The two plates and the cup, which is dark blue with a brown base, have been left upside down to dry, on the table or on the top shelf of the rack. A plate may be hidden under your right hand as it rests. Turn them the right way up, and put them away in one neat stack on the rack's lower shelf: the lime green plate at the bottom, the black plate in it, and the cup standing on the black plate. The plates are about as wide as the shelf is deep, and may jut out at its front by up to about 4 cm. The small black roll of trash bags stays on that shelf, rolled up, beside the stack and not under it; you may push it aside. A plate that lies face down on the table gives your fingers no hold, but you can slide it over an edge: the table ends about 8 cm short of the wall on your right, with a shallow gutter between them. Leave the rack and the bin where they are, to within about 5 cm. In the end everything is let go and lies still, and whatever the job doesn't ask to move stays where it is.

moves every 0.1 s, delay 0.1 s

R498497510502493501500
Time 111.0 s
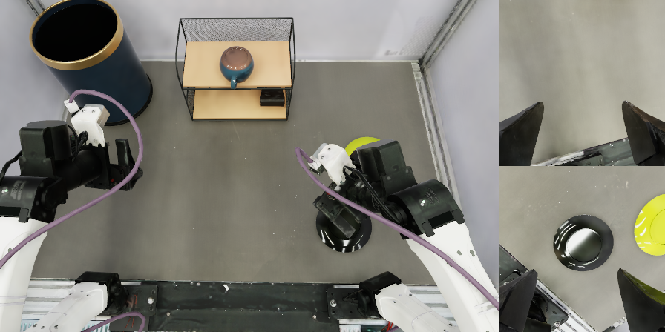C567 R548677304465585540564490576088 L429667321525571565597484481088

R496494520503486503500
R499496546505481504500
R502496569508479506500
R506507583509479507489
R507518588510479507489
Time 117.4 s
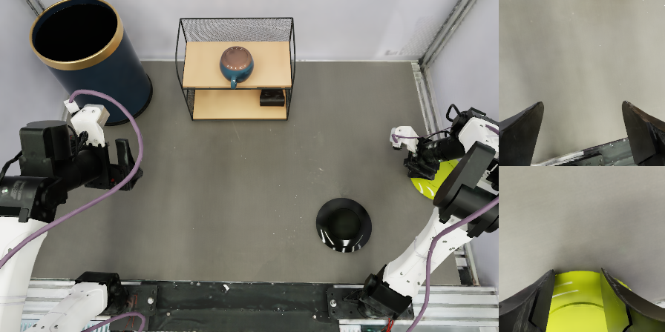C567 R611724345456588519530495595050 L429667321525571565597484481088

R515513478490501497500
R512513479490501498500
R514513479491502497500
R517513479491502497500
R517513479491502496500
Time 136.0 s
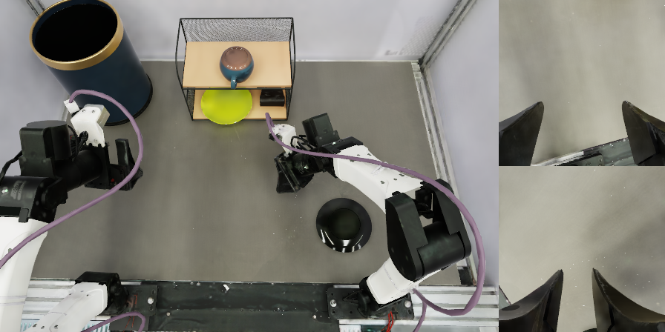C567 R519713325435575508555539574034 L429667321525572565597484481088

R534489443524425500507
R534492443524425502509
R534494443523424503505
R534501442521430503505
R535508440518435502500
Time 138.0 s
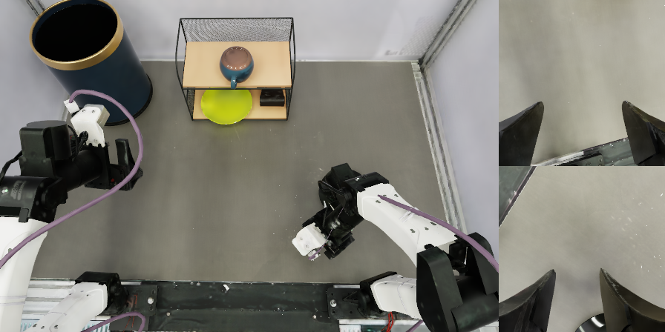C567 R541718290456583466441501581049 L429667321525572565597484481088

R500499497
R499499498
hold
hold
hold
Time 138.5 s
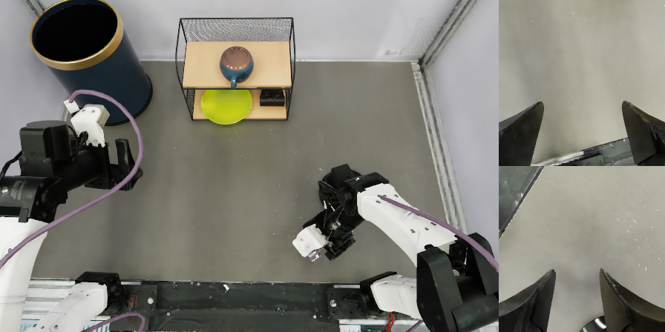C567 R541718288456583465441503581049 L429667321525572565597484481088

hold
R499499506500502501500
R499498510
R499497524500505501500
R499496537500507501500
R499496550501510501500
R499498555502510501500
R499500553502510501500
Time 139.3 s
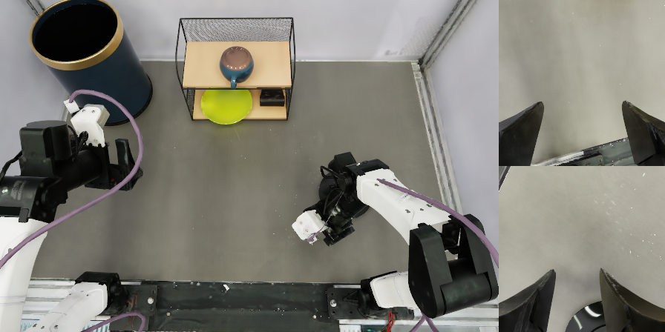C567 R542717297454582467447504585049 L429667321525572565597484481088

R499502552502510501500
R499503542502508501500
R499503534503506501500
R499502523503504500500
R499501517502504500500
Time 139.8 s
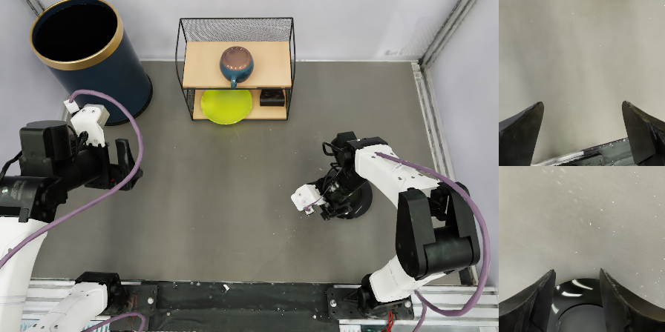C567 R542718310451582470453504588049 L429667321525572565597484481088

R499500514502503500500
R499501513502503500500
R499501513502503500500
R499501512502503500500
R499500512502502501500
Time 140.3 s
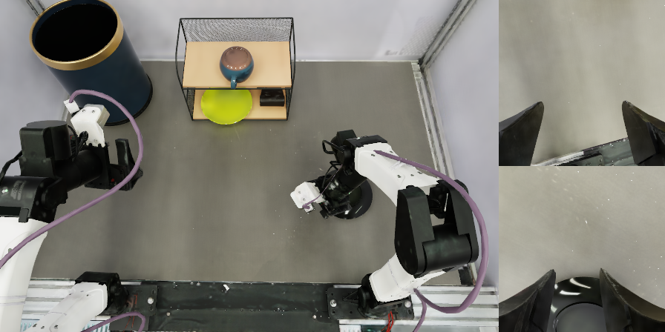C567 R542718312451582471455504589049 L429667321525572565597484481088

R500500508
R500500504
hold
hold
hold
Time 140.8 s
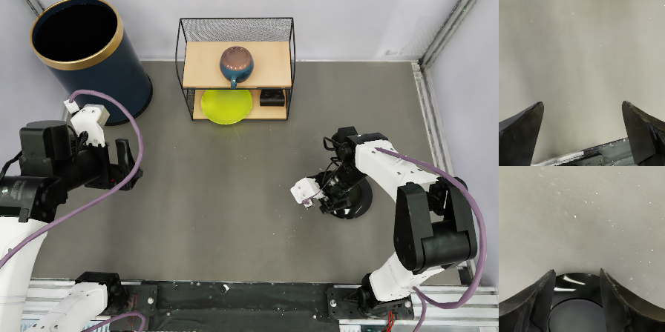C567 R542718315449582474456502590049 L429667321525572565597484481088

hold
R499504502502500500500
R499509505
R500516505503500500500
R501523502
R502525497
R503525493498500499500
R505520493
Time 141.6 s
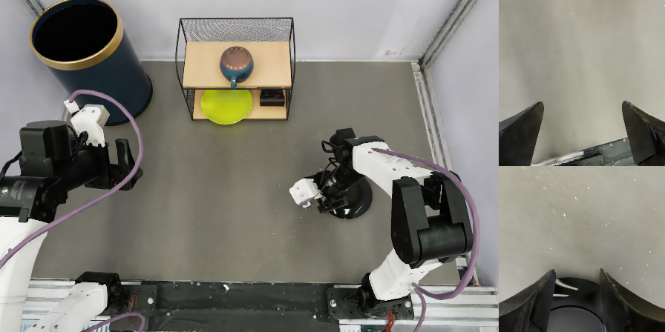C567 R542723317449583476456499590049 L429667321525572565597484481088

R506516493498499499500
R512511495497500498500
R518511498497500497500
R527510505498503496500
R534509512499505493500
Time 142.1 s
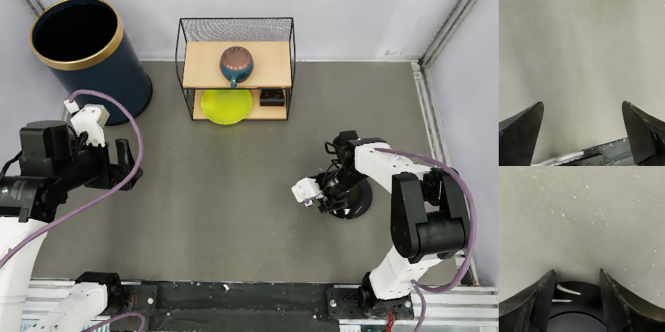C567 R542725317444580476460500592049 L429667321525572565597484481088

R542509519500508491500
R545509523501510489500
R547510523501511489500
R548511521500511488500
R549511519500511488500
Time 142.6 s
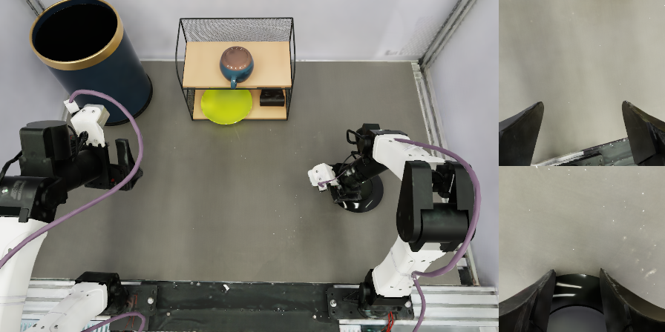C567 R553725325441579484474500597049 L429667321525572565597484481088

R550510517499511488500
R551510515499511488500
R552510514498510488500
R551510512498510488500
R551509510497510488500
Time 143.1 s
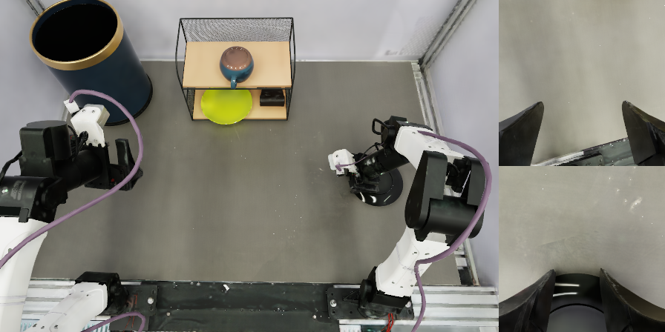C567 R567725333442581495491500600049 L429667321525572565597484481088

R552511507497510488500
R552511505496510488500
R553511503496510489500
R553511501496511488500
R553513499495511489500
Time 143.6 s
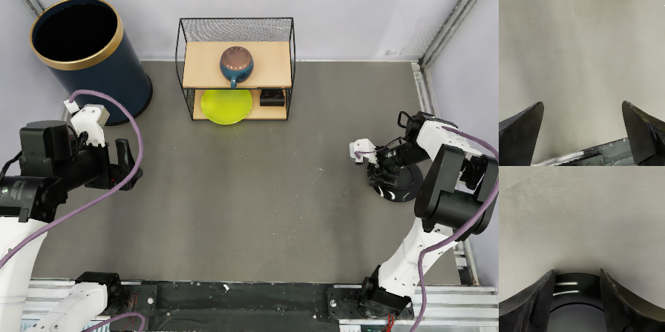C567 R582725338445583503506500600049 L429667321525572565597484481088

R554513498495512489500
R555511497494512489500
R556513495494512489500
R555512492493511489500
R551514490493510490500
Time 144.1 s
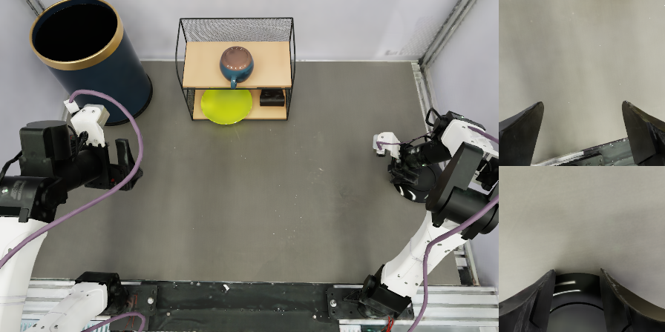C567 R598725340448585512522500597049 L429667321525572565597484481088

R548513488493508489500
R550513489493508489500
R544511486493506490500
R533512486493502491500
R524512488493500492500
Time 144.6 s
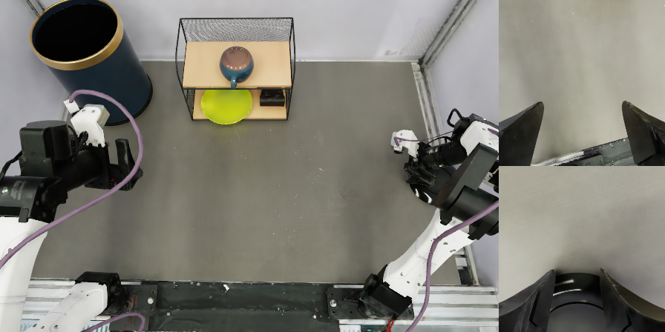C567 R610725340452586517533500595049 L429667321525572565597484481088

R521513487494499493500
R520513487494499494500
R521512487495498494500
R522512486494498494500
R522511486494499494500
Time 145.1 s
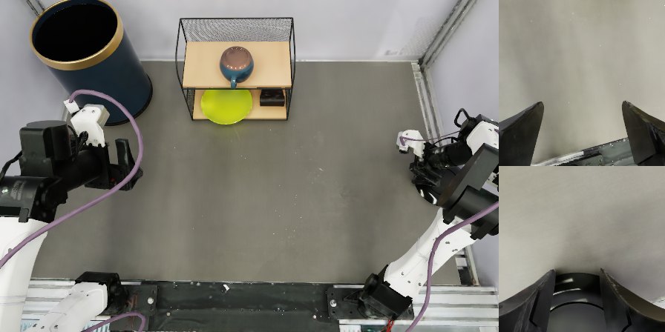C567 R614725340453587517534500594049 L429667321525572565597484481088

R522511487495499494500
R520511488495499493500
R520511488495499493500
R520511488494499492500
R520511488494499492500
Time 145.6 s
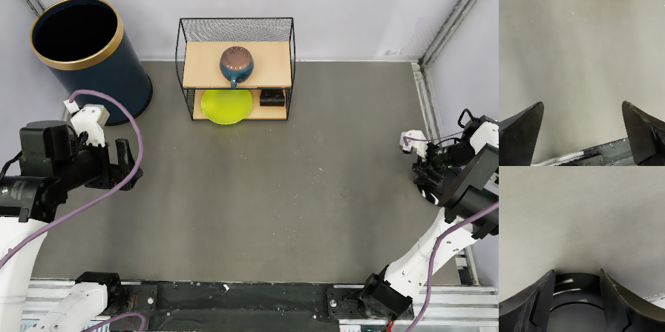C567 R614725339452586517534500594049 L429667321525572565597484481088

R500500500500500500500
hold
hold
R502501499
R503501499
R502501499
R502501499
R502501499
R502501499
R502501499
R502501499
R502501499
R502501499
R501501499
R502501499
R501501499
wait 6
R497498501499501500500
R493495502
R488489509502504501500
R484483516505506501500
R488476523513512502500
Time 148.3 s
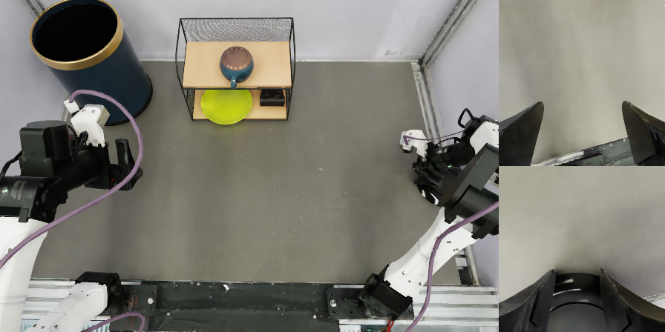C567 R614725340452586518536501593049 L429667321525572565597484481088

R492469528521518502500
R497461527530525501500
R500454527537529500500
R506450521540533496500
R512448518541535492500
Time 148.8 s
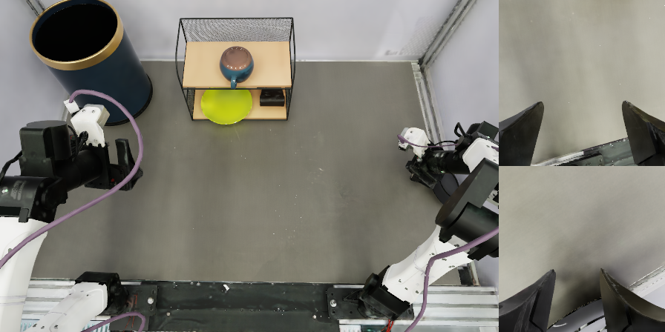C567 R613720341465582545558481580049 L429667321525572565597484481088

R515450511539538486500
R517452505537540481500
R520456496532544474500
R521457490529546470500
R520460485524548466495
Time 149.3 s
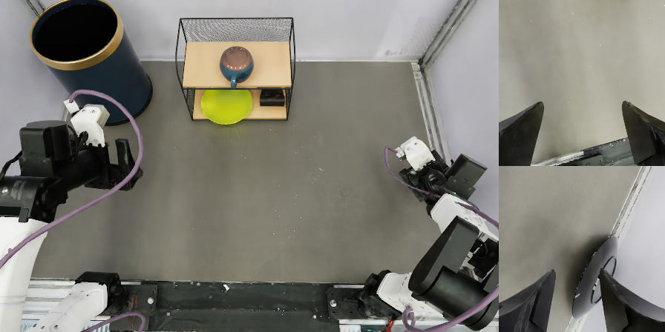C567 R615713333511565575576446536049 L429667321525572565597484481088

R520463477520550464495
R516470474513550463500
R511477469507550463500
R507489476500546466500
R503497480494542469500
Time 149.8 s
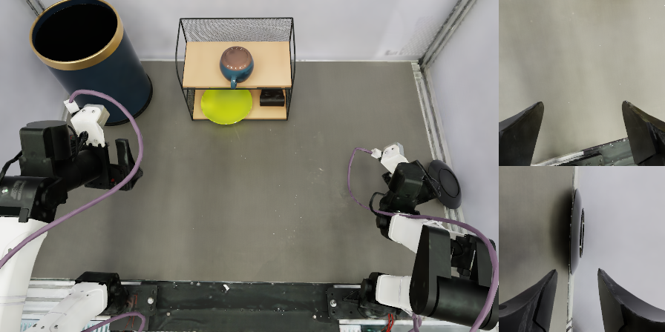C567 R615710325562545564557418503045 L429667321525572565597484481088

R503499494496531477500
R503497510500521484500
R502497513504511492500
R500500512504504497500
R498498510505500499500
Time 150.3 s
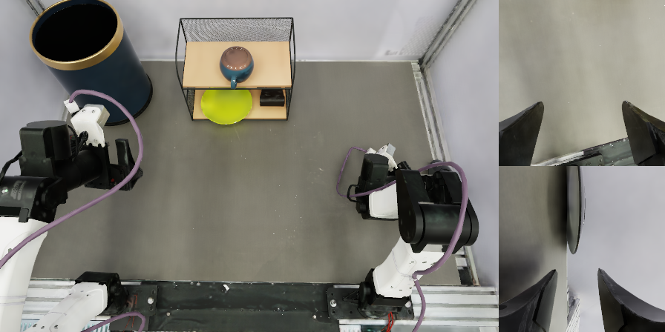C567 R616715321589532533533406503045 L429667321525572565597484481088

R497495511506500499500
R497495510505500499500
R497496509504500499500
R497496509504500499500
R497495509504500499500
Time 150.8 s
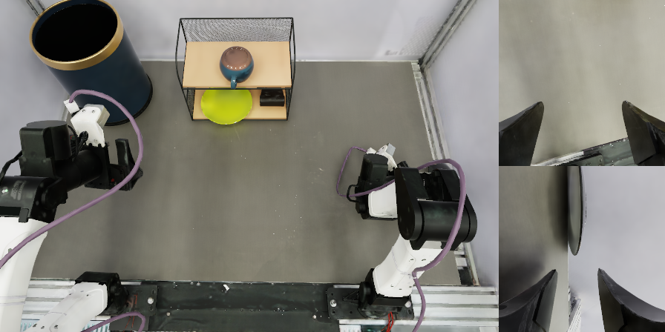C567 R616716322589532533533406502045 L429667321525572565597484481088

R497495509504500499500
R498495508503500500500
R499497505
hold
hold
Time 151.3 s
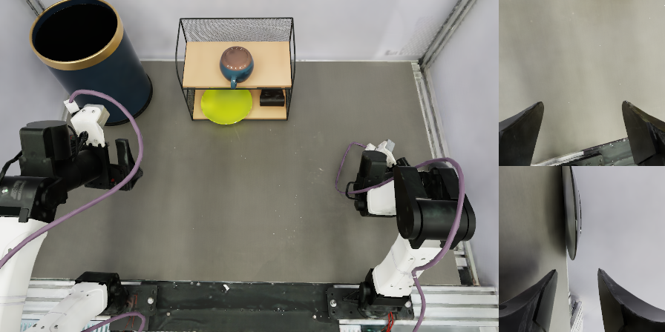C567 R615714324589530534532405498045 L429667321525572565597484481088

R500501498
hold
hold
hold
hold
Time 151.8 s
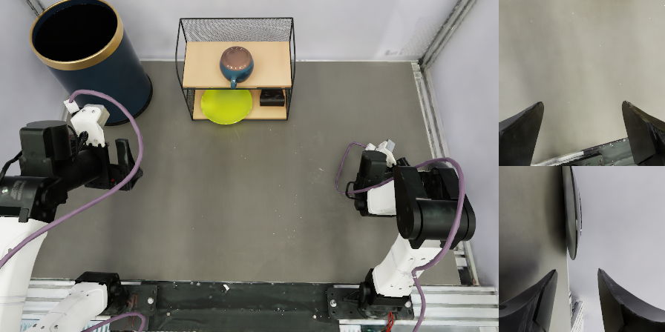C567 R615715324589530534533405498045 L429667321525572565597484481088

hold
hold
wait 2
R503499506502498500500
R507499511503496500500
R516501514503495500494
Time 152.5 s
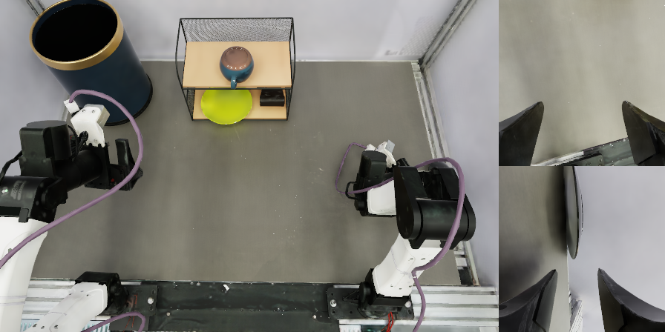C567 R615715324589530533533405499045 L429667321525572565597484481088

R524506517502495500494
R529510514500496500494
R529509514499497501500
R522504514500497501500
R516501513501497501500
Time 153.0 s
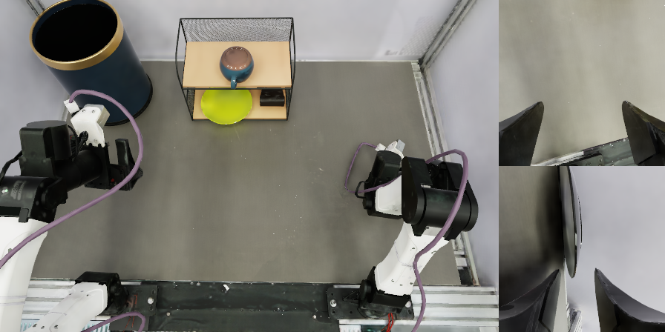C567 R624717325590530532532405499038 L429667321525572565597484481088

R509502509501497500500
R504504507500497500500
R503504506500497500478
R502502506501497501478
R502502506501497501468
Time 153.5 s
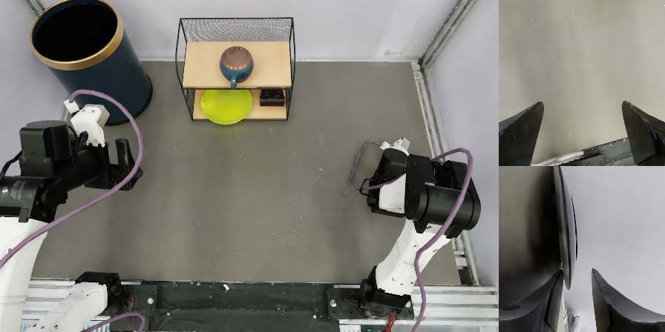C567 R627717326590530532532405499024 L429667321525572565597484481088

R502503505500497501483
R501501501498499501491
R499503496493499502495
R493496490490500503500
R487488484488501503500
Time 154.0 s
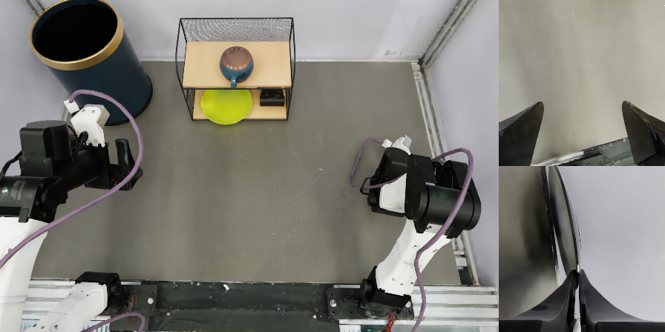C567 R627716327590529533532405496005 L429667321525572565597484481088

R471475482491502503496
R457467482496502503497
R437467491513498509498
R427470499527494515498
R420477504541492525498
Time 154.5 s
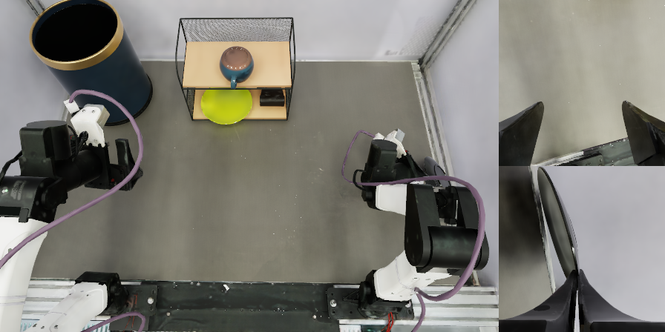C567 R614703326588531536536407493003 L429667321525572565597484481088

R418482506551492533498
R415488506551493541498
R415489504550494547498
R414492503544495553498
R413491506540494557498
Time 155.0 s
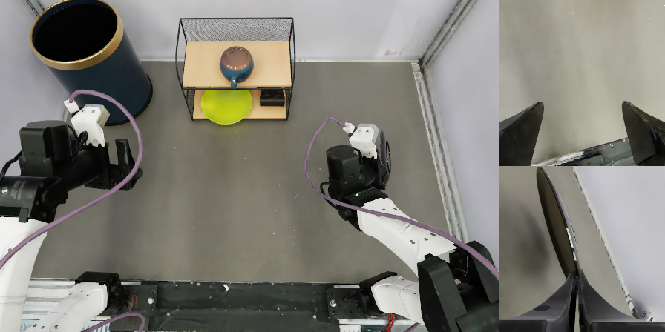C567 R580695331565532569572446456002 L429667321525572565597484481088

R411490508535495562498
R407485512532494566498
R404482513526494569498
R401477515523494572498
R399474517518495575498
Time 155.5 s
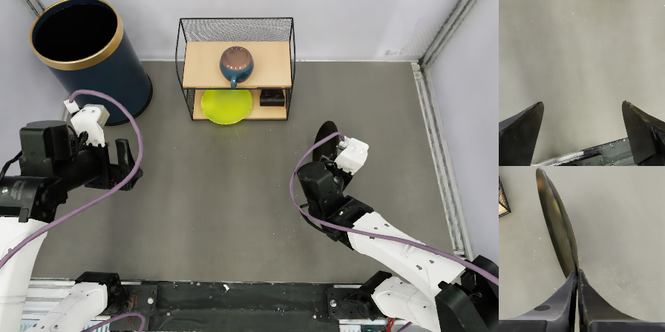C567 R551697333535538585590512457002 L429667321525572565597484481088

R397473518513495577498
R400477518506497576498
R403478518501498576498
R408481521499503569498
R412484523497507563498
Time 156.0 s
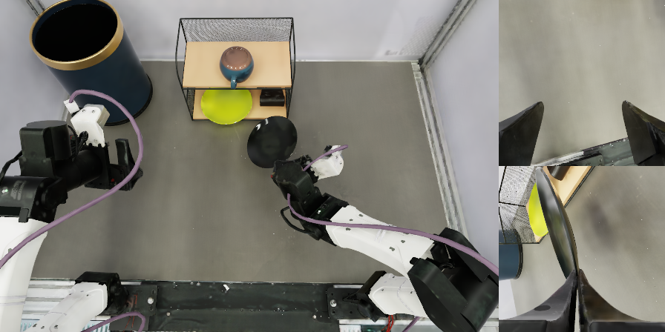C567 R518698337500545589556574463002 L429667321525572565597484481088

R418493525499507547498
R424499526501506533498
R443502522503503520498
R459501518504501511498
R477490513506501508498
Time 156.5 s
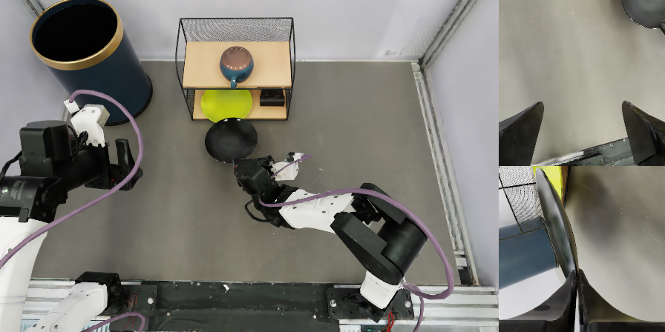C567 R490708344485550585519586453002 L429667321525572565597484481088

R485481511507501508498
R488476509507501508498
R489475508507501508498
R489476507507501508498
R490476507507501507498
